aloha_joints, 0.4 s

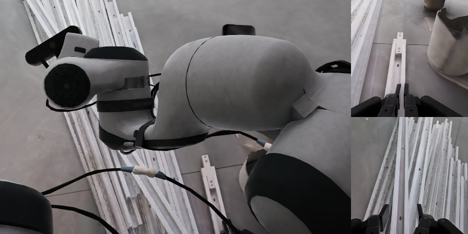R joints 43 41 9 -93 -61 156 62, 519 226 113, 56 23 -80, 57 -80 17, 48. L joints -84 37 -5 -113 62 117 -149, 193 -144 22, 76 17 -63, 23 -97 2, 9. Camera 47 -35 883, 43 2 -90, 6 -100 0
[-1.458, 0.652, -0.085, -1.971, 1.089, 2.034, -2.604, 0.10, 0.755, 0.715, 0.160, -1.622, -1.065, 2.720, 1.077, 0.54]

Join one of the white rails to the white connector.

[-1.458, 0.652, -0.085, -1.971, 1.089, 2.034, -2.604, 0.00, 0.758, 0.744, 0.152, -1.603, -1.100, 2.751, 1.123, 0.54]
